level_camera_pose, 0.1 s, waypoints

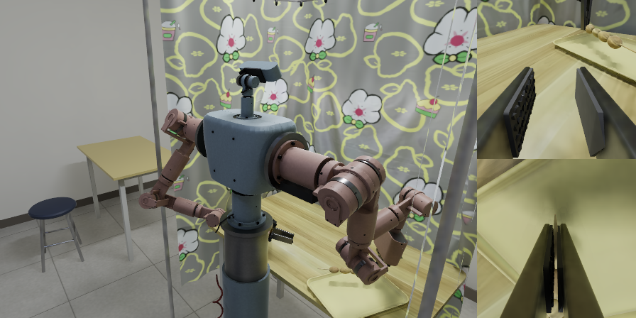R 514 777 973, -16 99 3, -9 1 -100, 1. L 218 751 1155, 94 19 -28, -29 1 -96, 30. Camera 834, 0 33 95, 100 0 0
R629694493484599503491501400001 L554688539594519472471501404030

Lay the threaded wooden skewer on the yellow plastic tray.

R628696487482598502491501400000 L554688539594520471471500404031
